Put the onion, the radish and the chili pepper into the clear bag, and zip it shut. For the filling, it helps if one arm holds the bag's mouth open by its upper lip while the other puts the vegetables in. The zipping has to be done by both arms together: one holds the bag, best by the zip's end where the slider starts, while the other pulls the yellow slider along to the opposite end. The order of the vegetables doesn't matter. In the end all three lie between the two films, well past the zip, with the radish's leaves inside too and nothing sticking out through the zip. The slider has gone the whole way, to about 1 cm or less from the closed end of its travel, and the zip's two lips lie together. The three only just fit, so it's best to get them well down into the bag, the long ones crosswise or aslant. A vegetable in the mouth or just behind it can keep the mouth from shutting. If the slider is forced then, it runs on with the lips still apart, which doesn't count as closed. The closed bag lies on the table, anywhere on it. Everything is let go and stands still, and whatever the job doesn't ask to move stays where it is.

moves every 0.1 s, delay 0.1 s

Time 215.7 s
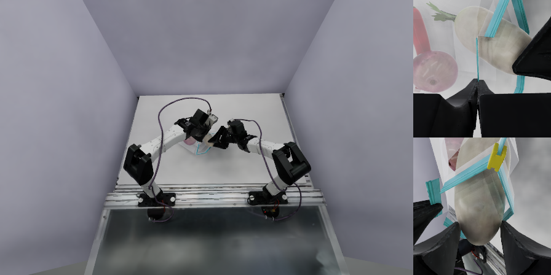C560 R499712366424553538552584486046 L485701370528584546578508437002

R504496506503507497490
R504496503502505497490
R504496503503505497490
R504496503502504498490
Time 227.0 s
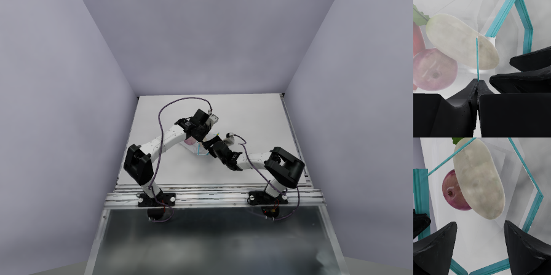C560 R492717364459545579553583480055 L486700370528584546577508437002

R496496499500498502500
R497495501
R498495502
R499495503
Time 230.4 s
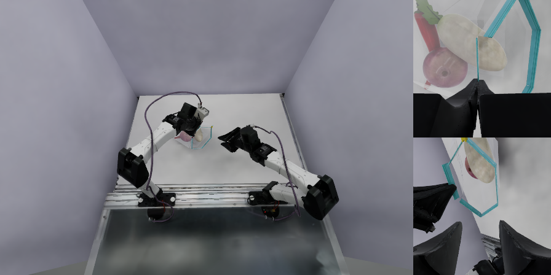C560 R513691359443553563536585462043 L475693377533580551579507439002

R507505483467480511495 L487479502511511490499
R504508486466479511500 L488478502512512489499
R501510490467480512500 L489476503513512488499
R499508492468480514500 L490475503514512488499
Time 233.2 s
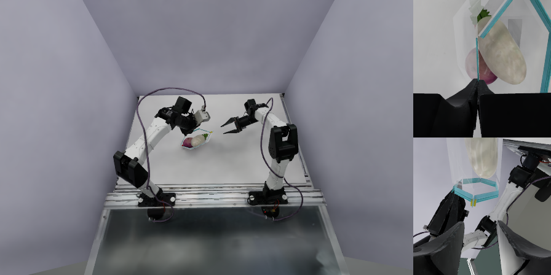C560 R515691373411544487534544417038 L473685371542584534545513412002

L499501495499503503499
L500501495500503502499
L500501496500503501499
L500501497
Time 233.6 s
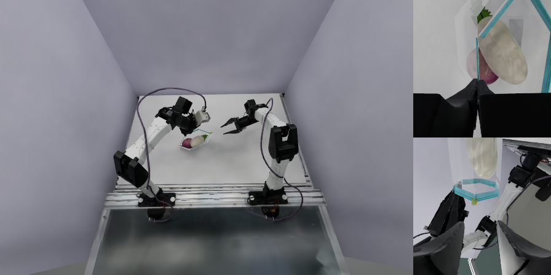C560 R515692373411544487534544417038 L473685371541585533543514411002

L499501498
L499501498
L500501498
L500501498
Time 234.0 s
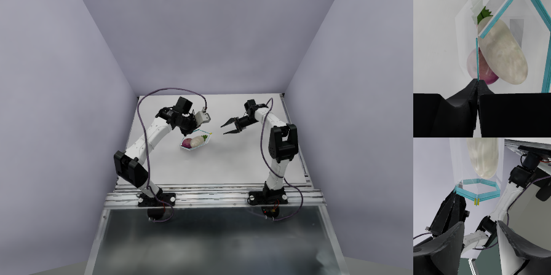C560 R515692373411544487533543416038 L473685371540585533542515410002

L500501498
L500501498
L500501498
hold
hold
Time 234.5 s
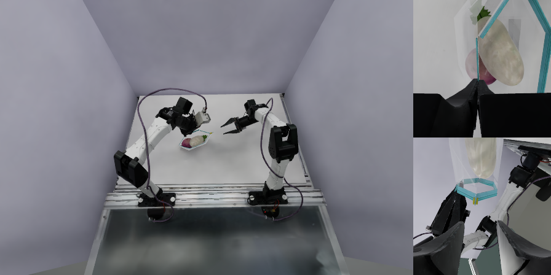C560 R515692373411544487533543416038 L473686370540586532542514410002

L500498499
L501497499
L500497500
L501497500
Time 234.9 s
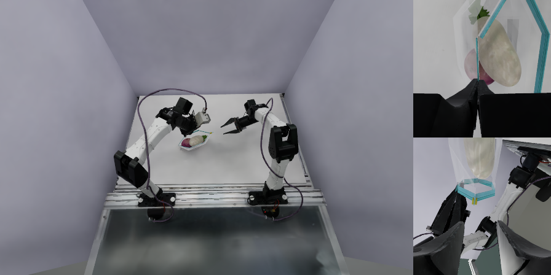C560 R515692373411545487534543416038 L473686370540586532542514410002

L501498500
L501498500
hold
hold
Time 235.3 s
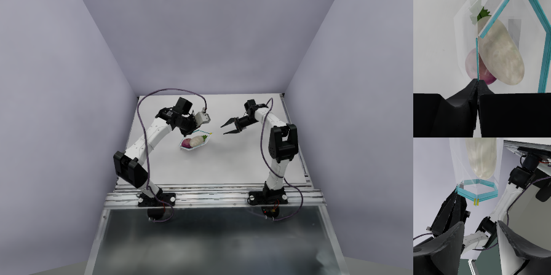C560 R515692373411545487534543416038 L473685370540586532542514410002

hold
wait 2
L501499502497497499499
L501498502495493498499
L502497503492491496499
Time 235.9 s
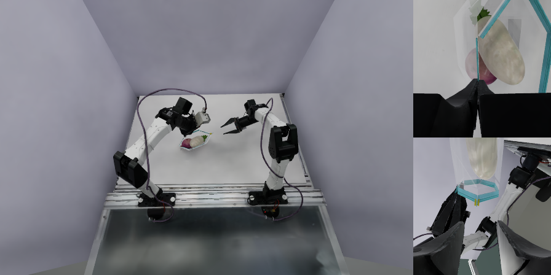C560 R515692373411545487534543416038 L473685370541586532542514410002

L502497505491489496499
R500492487504501495500 L502501506489488496499
R499484475508503490500 L500505506488488497499
R500481474509503490500 L497506505490489498499
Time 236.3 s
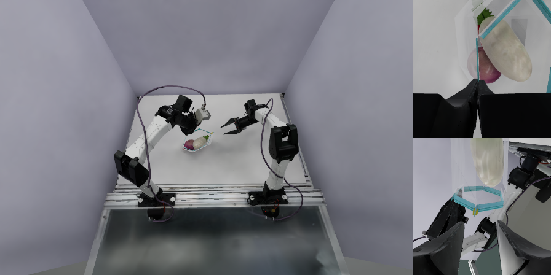C560 R516692372412546488534543416038 L474683370543585531549507413002

R496473472513504488495 L497506505490489497499
R492477471514505486495 L498505505490489497499
R493491477509505487500 L499504506492491497499
R491491478510506485500 L499505506491490497499
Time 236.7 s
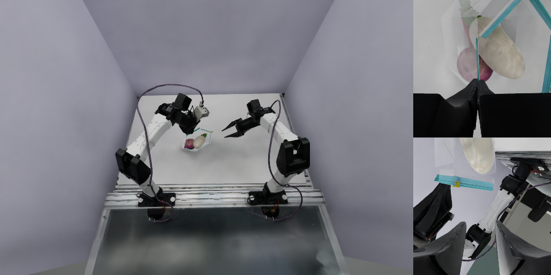C560 R515684361418557497536549421034 L474683370543586529557499418002

R490490482513507483500 L499506505491490496499
R485494480514508479500 L499506506490488495499
R482492479516509478500 L499506508489487494499
R479496487517511478495 L500507508489487494499
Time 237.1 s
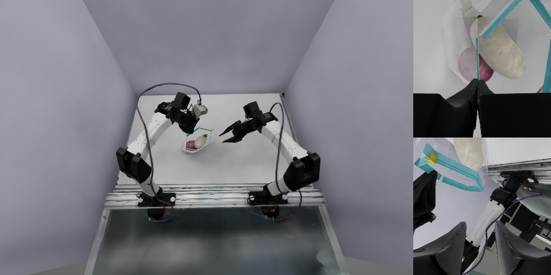C560 R511680352427568508542553427034 L474684370544585527563491423002

R479501496517513477495 L501507508489487494499
R475506505518514477495 L501506507492490496499
R472504513521515478500 L501504507494493497499
R469503520521515479500 L500504507496496499499
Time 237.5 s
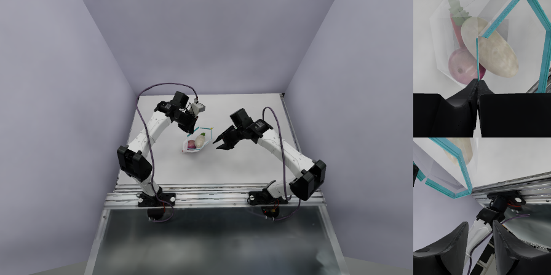C560 R504681344444580521551554433029 L474685371546585525570483430002

R470507525520515481500 L500504507497497499499
R475509526517514484500 L499504507498498500499
R482508525514512486500 L499504507498498500499
R485502523513510490500 L499504507
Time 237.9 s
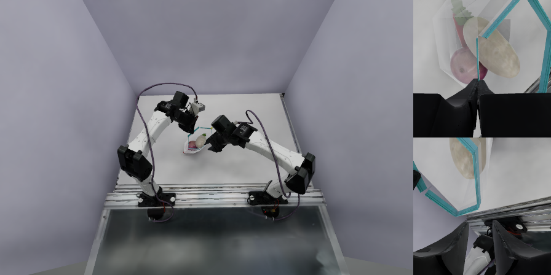C560 R494685346460584537557554438028 L474685371547585525571481432002

R485499521512508492500 L499503504
R487501516510506493500
R488501513508505494500
R489500512507505495500
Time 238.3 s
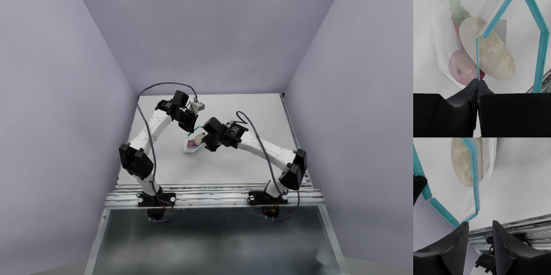C560 R490687350469583545558555439028 L474686373546585524572480433002

R489499511507504495500
R488499510507504495500
R489499510507503495500
R492499509506503496500
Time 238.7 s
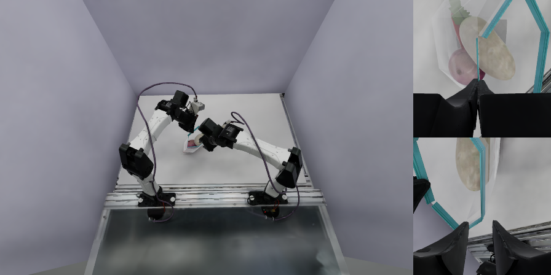C560 R488688351473583549558555440028 L474686373546585524572480433002

R495499508505503497500
R496497507504502498500
R495497506504502499500
R495497506504501499500
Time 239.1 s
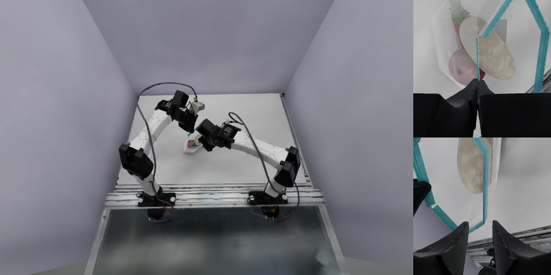C560 R488688352475583550559554440028 L474686373546585524572480433002

R495497506504501499500
R495497505503501499500
R496498504
R498499502
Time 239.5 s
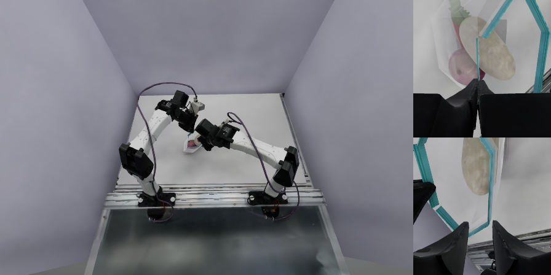C560 R486688353475582552559555441028 L474686373546585524572480433002

hold
hold
hold
hold
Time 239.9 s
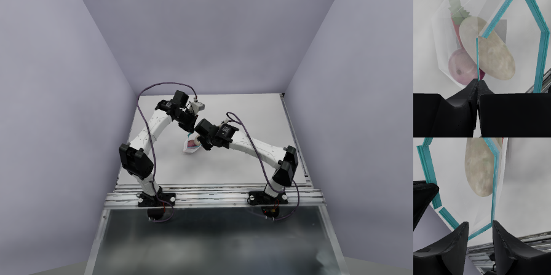C560 R486687353476581553559556441028 L474686373546585524572480433002

R496501505499500498500
R491502510497501495500
R490506514497501495500
R493513513497501494500
R502519510497501495500
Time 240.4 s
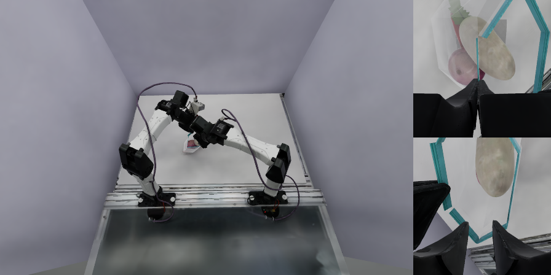C560 R482687356478582552560554441028 L474686372546585524572480433002

R504519510498501497500
R505517510499501498515
R505518510500500499515
R505522509500500499524
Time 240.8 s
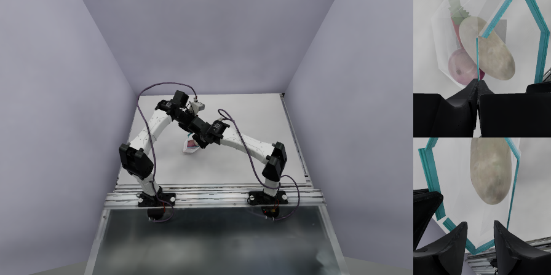C560 R481691357480584551561552439037 L474686372546585524572480433002

R505525509499500499514
R503522509500499499510
R503521509
R503522508
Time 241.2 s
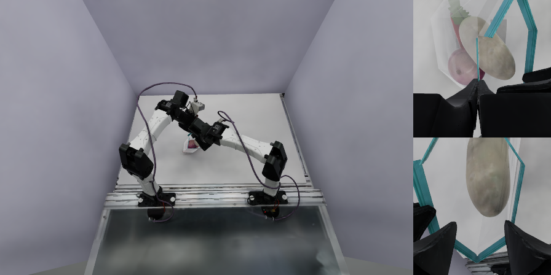C560 R481695359481583552560552439055 L474686372546585524572480433002

R503522508
R503521507
R503521507498498498500
R504521506498498498500
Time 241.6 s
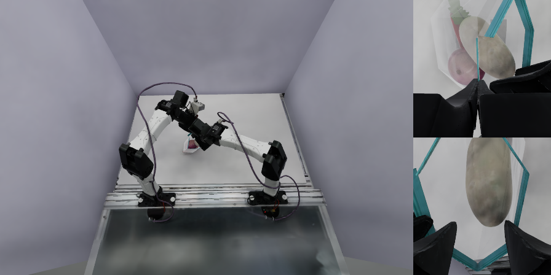C560 R481698361480583553559553439055 L474686372546585524572480433002

R504522505498498498500
R505520504498498498500
R505518502498498497500
R505516501498498497500
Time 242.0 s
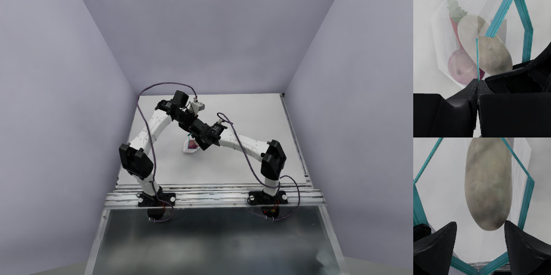C560 R480700362480582553559553439055 L474686372546585524571480433002

R506515501497498497500
R506514501497498497500
R506514501498498497500
R505513500498498498500
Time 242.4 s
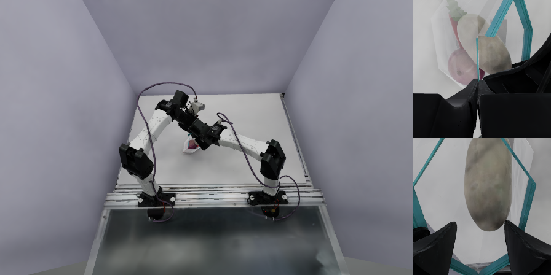C560 R481701362480583553559553440055 L474686372546585524571480433002

R504511498498498498500
R502506497
R503504496
R503504496
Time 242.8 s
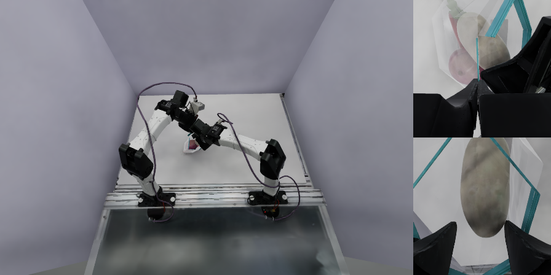C560 R481703363480583552560553440055 L474686372547585524572480433002

R503504497
R503503497
R503503497
R503503497
R503503497
R503502499
R503502499
R503502499
R502502498
R502502498
R502502498
R502502499
R502502499
R502502499
R502502499
R502502499
R502501499
R502502499
R502501499
R502501499
R501501499
R501501499
R501501499
R503502499499501499507
R503503498499501499507
R504505498499501499511
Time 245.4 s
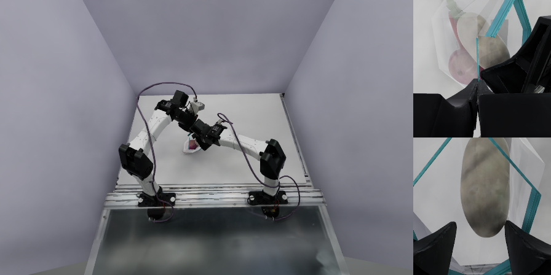C560 R481703363480583552560552440058 L474685372547585524571480433001

R505506497499500499508 L500502501
R506509499499500499506 L500502501
R507512500 L500502501
R506513499498500497500 L500503501
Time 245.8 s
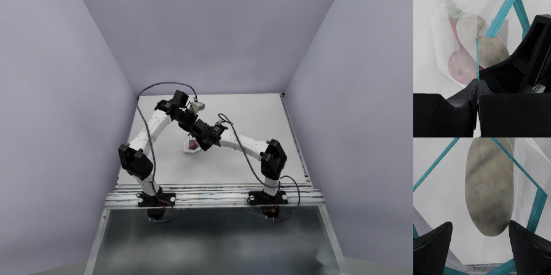C560 R481703363478582553559555440065 L474685372547585524571480433002

R506515501498500496500 L500503501
R506516502498500496500 L500503501
R506517503498500496500 L499503501
R506516503498500495500 L500503501
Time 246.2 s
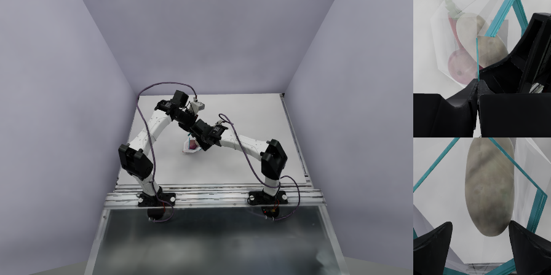C560 R480703364477582553558555440065 L474685372547585524571480433002

R507516502498500495500 L500503501
R507515501499500495500 L499503501
R507515501499500494500 L500503501
R507515501499500494500 L500503501
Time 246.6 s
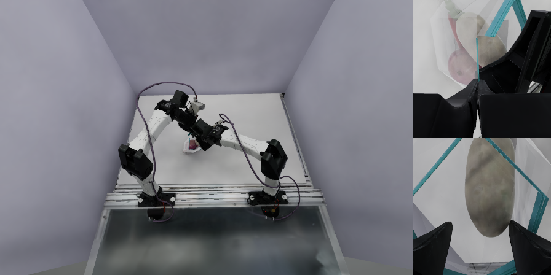C560 R480703364476582552558555440065 L474685372547585524571480433002

R507515501499500494500 L500503501
R507515501499500494500 L499503501
R507515501499500494500 L500503501
R507515501499500494500 L500503500
R507515501499500494500 L500502500
R507515501499500494500 L500502501
R507515501499500494500 L500502501
R507515501499500494500 L500502500
R507515501499500494500 L500502500
R507515501499500494500 L500502500
R506510499499500494500 L500502500
R505506498499500494500 L500502500
R504501496499500494500 L500502500
R504496496499500494500 L500502500
R506496496499500494500 L499502500
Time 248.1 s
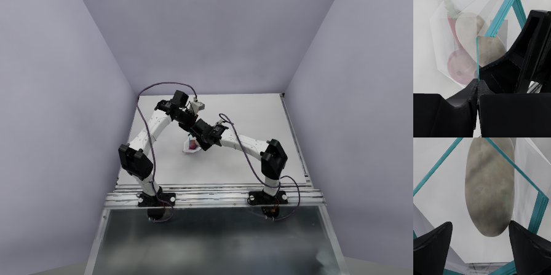C560 R481703364477582552558555440065 L474685372547585524571479433002

R505497496500500496500 L498502501
R506499495501500497500 L497502502
R507500494501500497500 L497502502
R507500494501500497500 L497502502
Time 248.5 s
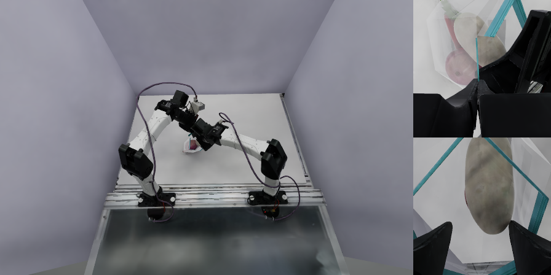C560 R482703363478583551559553439065 L475685372548584523571478433002

R507500494501500497500 L497502502
R506501495500500496500 L497502502
R506501495500500496500 L496503503
R506501495500500496500 L496503503
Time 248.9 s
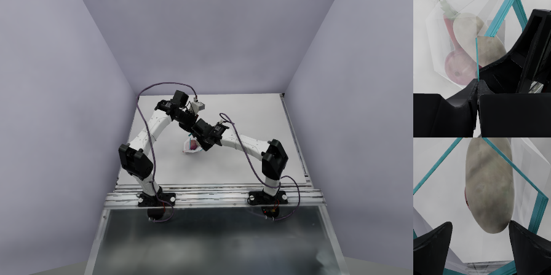C560 R482703363478583551559553439065 L475685372549584523571477433002

R506501495500500496500 L496502503
R506501495500500496500 L496503503
R506501495500500496500 L496502503
R506501495500500496500 L496502503
R506501495500500496500 L496503503
R506501495500500496500 L496503503
R506501495500500496500 L496502503
R506501495500500496500 L496502503
R506501495500500496500 L496503503
R506501495500500496500 L496503503
R504495494500500496494 L496503503498499499499
R503489493500500496494 L496503503495499497499
R503484492498500495487 L495503504492499494499
R500478493496500494492 L494502505491499492499
R498477493494500493487 L493501505492499492499
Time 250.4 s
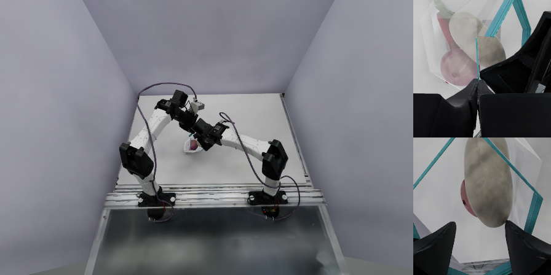C560 R484702361481585549561549438054 L475686372553583518569470434002

R495479494493500493492 L494500504493500493499
R494481494493500495494 L496499502495501495499
R492479494494500498492 L496498502496501496499
R491477494495500500492 L496498502497501497499
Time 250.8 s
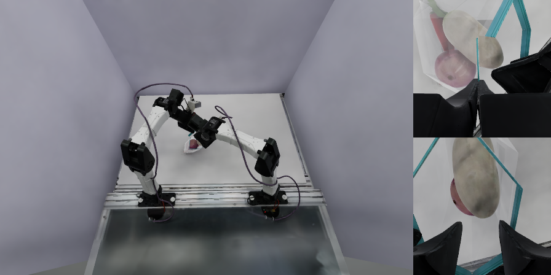C560 R486699360492591542566536434042 L474687373559580511567459439002

R489476495495500502494 L495498502497501497499
R486475497496500503500 L495498502497501497499
R485479499498500505500 L495498502496500495499
R485482500500500507500 L495498502494500494499
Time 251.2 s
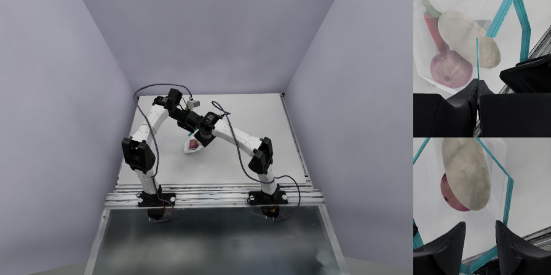C560 R487697358499594535569526432035 L474687373563577507565452441002

R485484501501500508500 L496497501496500495499
R485485502502501508500 L496497501498501497499
R485485502502501508500 L496497502
R485486503502501508500 L495497502
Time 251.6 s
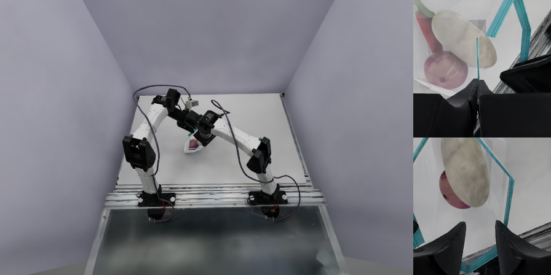C560 R487696357499594533569525432035 L474688373568574503562445444002

R485487503503500508500 L495497502
R486489504503501507500 L495496502
R488492504503501506500 L496496502
R489493505503501505500 L497496501
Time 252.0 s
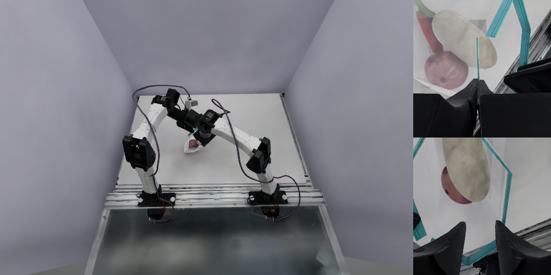C560 R486694357497594533568526432035 L473688374567574504562446443002

R492496505503500504500 L499497499
R494498505502500503500 L501497497
R497499504 L502497496
R498500503 L502497496
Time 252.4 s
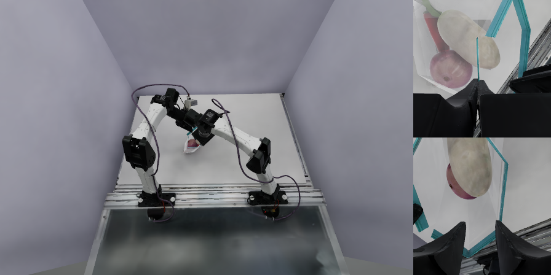C560 R484693357494594534567529432035 L472688375566575505563449442002

L503496496
L503496496
L503496496
L503496496
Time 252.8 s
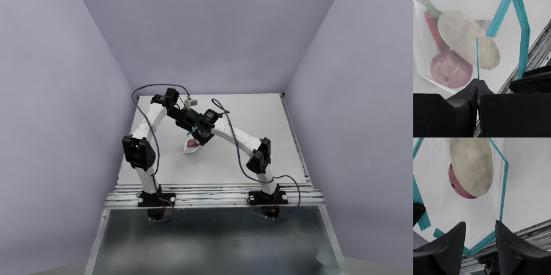C560 R483692357493594534567530432035 L472688375565575505563449442002

L503496496
L503496497
R502501500 L503496497
R502501500 L503496498
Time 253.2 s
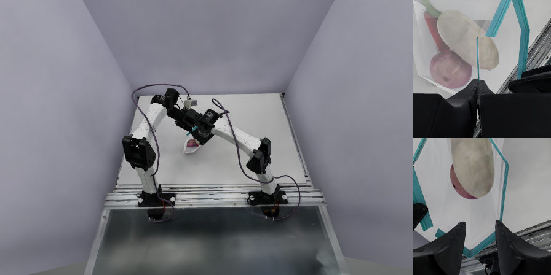C560 R483692358493594535567530432035 L472688374565576505563449442002

R502501500 L503497498
R502501500 L502497499
R502501500 L502497500
L502497500
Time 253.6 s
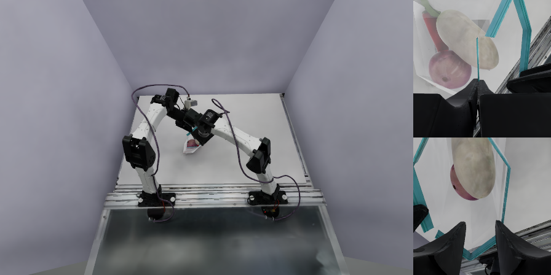C560 R483693358493594534567530432035 L472688374566575504563448443002

L501498500
L501498501
L500498501
L501498501
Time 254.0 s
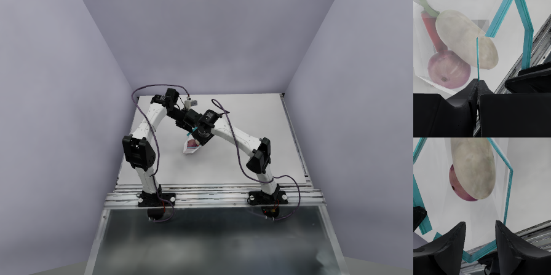C560 R483693357493594534567530432035 L472688374566575504563447443002

L501498501
L501498501
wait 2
R500503504501500500506
R500508507501500500506
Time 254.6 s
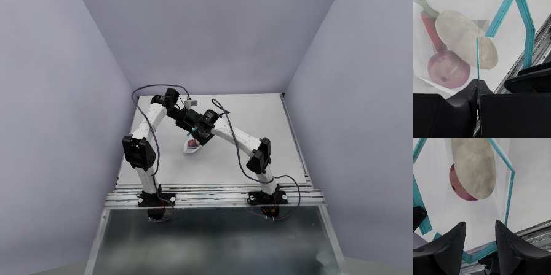C560 R483693357493594534567529432035 L472688374566575504563447443002

R500512510501500500512
R499512512501500500508
R497510514501500501513
R497511513501499501508
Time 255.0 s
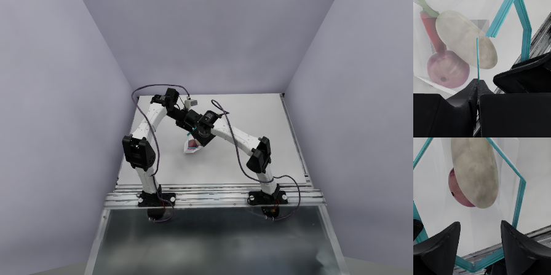C560 R484696359494594534567529432048 L472687374567574504563447443002

R496514511500499500507
R496517509
R496517508
R496519507
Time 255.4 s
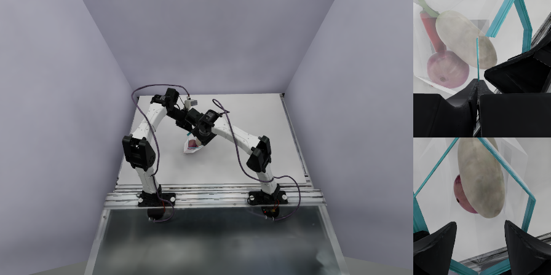C560 R484698362493593535567531432055 L472687374567574504563447443002

R497518505
R497517505
R497517504
R498517503
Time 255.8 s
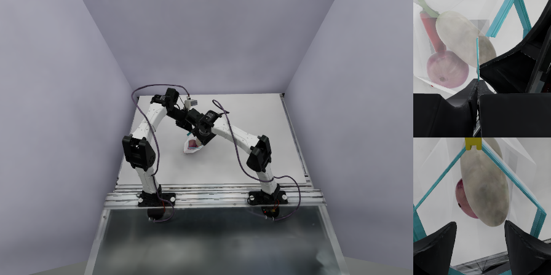C560 R483700364492593536566532432055 L472687374567574504563447443002

R498519503
R499520503498499498500
R499520503498499498500
R500519503498499497500
